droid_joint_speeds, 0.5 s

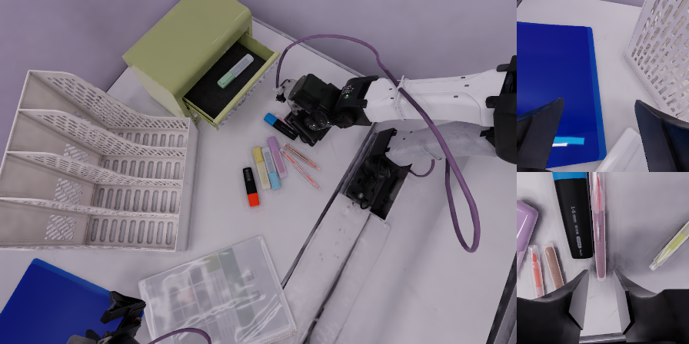R joints 5 66 26 -27 5 11, 200 -295 23, 38 -5 -92, -11 -99 1, 31. L joints 4 86 12 63 2 -7, 359 320 96, 98 2 -19, 5 -99 12, 87. Camera 150 21 736, 14 -21 -97, -85 -53 -1

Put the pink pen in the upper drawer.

[0.00, 0.06, -0.03, 0.10, 0.00, 0.00, 0.66, 0.00, 0.00, 0.00, 0.00, 0.00, 0.00, 0.00]
